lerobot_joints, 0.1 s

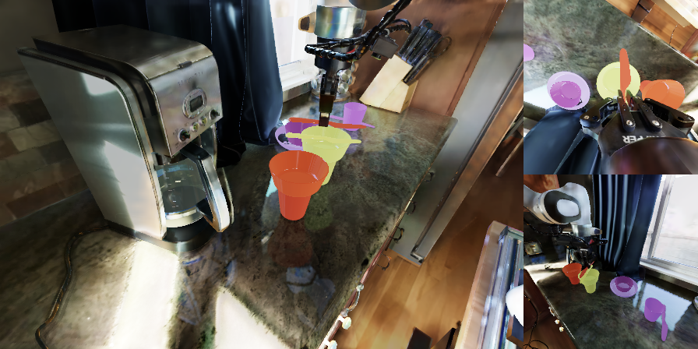R joints 0 -6 3 -128 0 123 -25, 507 26 180, 0 0 -100, -46 89 0, 15. Camera 242 518 426, 55 -58 -60, -73 -68 0
{"j1.pos": -0.3, "j2.pos": -6.1, "j3.pos": 3.3, "j4.pos": -128.2, "j5.pos": -0.4, "j6.pos": 122.9, "j7.pos": -24.7, "grip.pos": 17}

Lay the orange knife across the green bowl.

{"j1.pos": -0.8, "j2.pos": -4.8, "j3.pos": 2.4, "j4.pos": -127.1, "j5.pos": 0.0, "j6.pos": 122.9, "j7.pos": -29.3, "grip.pos": 0}
